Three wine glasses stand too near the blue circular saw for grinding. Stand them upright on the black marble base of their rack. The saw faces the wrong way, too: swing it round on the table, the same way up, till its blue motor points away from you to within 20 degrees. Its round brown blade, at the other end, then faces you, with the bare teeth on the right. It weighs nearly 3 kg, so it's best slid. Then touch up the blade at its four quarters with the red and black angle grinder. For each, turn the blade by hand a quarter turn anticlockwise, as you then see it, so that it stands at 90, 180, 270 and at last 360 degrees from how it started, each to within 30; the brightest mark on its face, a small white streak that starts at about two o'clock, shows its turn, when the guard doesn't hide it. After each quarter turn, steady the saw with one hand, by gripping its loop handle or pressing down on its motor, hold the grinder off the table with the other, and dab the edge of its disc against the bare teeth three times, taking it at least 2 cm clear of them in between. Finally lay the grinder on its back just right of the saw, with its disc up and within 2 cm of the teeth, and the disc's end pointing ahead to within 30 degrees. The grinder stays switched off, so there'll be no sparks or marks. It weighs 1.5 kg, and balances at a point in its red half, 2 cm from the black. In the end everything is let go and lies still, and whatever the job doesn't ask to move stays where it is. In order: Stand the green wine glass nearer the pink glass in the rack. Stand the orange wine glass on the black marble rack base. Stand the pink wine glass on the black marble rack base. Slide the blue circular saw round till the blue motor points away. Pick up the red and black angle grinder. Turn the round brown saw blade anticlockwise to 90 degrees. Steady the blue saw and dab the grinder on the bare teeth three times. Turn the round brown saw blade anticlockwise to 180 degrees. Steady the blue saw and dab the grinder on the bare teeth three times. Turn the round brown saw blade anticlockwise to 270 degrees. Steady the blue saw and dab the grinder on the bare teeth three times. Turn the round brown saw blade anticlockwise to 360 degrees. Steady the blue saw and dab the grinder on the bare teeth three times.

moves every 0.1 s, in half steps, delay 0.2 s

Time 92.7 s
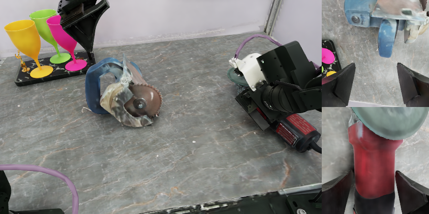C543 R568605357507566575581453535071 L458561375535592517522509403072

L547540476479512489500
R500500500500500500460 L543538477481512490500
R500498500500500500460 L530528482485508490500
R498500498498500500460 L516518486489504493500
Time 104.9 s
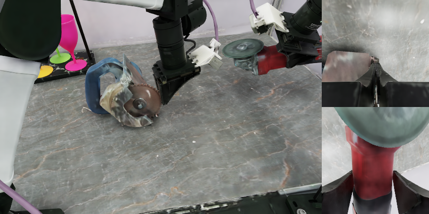C543 R578580379473590533502466594062 L501597359516599497528492404002

L471450492503500474500
L469454492503500474500
L465456492503498474500
L463458491503498474500
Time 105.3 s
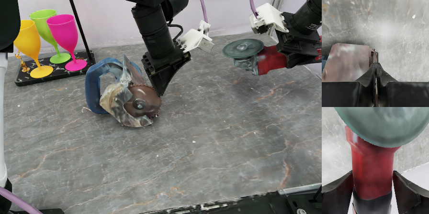C543 R578580379473590533502466594062 L497590359531595498527490404003

L461462491503498474500
L461464491503500474500
L471472492502500482500
L483480494501500488500
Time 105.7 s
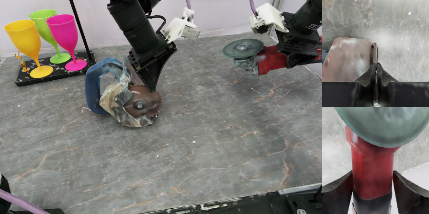C543 R578580379473590533502466594062 L493585358543590500527488404004

L493484495501502494500
L495486495
L497486496
L495484495
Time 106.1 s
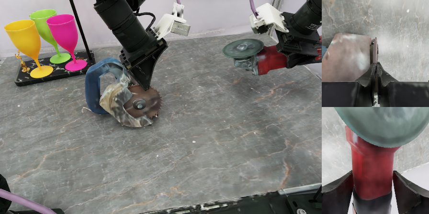C543 R578580379473590533502466594062 L490584358547589501527487405004

L497484496500500496537
L497484496500500496537
R491502495 L501462504503498492537
R479502489 L506448517507498489511
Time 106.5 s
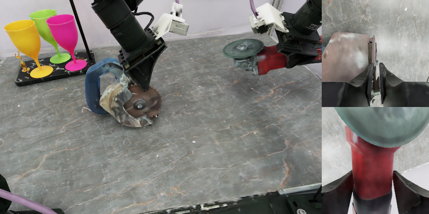C543 R578580379473590533502466594062 L489583356547588499526485405026

R464500479500502498490 L500430532510496487517
R453496476502502496490 L498410548512496483510
R447490475505502495490 L493398556515496480507
R467490488507504495490 L494424546512500485500
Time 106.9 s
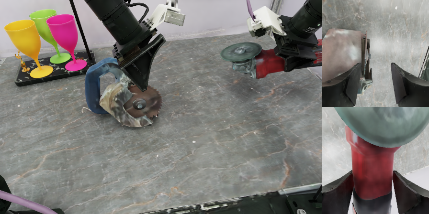C543 R575581376472591531501468595062 L488576354550586497526481405056

R473492491507506493490 L476450545516504486508
R473496491507508491490 L458470549518510484508
R469498488507508489490 L446474560522510483505
R460496483505508489490 L435484567531514480511
